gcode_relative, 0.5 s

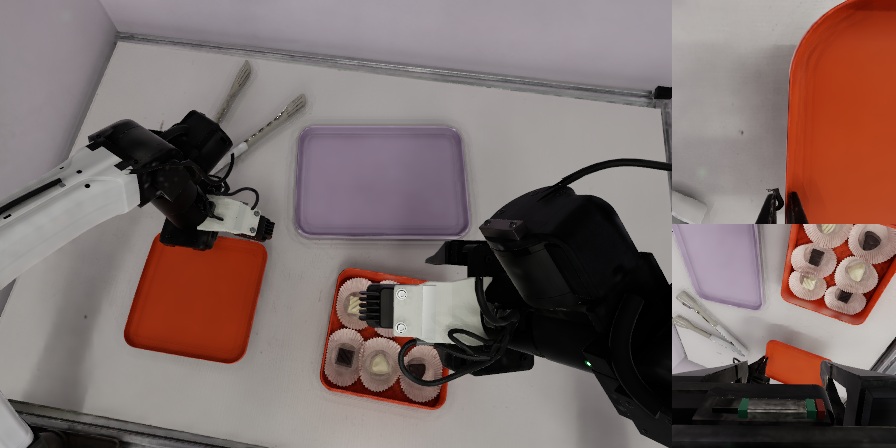R 244 -93 309, 26 45 -86, -93 -12 -34, 60. L 347 227 79, 1 -5 -100, -100 2 -1, 2. Camera 131 -14 758, 36 7 -93, 15 -99 -1

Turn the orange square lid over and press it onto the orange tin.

T1 G91 G1 X-11.0 Y42.9 Z5.6 A-5.2 B-9.3 C25.9 S60.3
T2 G91 G1 X22.4 Y-115.2 Z51.4 A-29.8 B2.6 C-6.6 S0.0
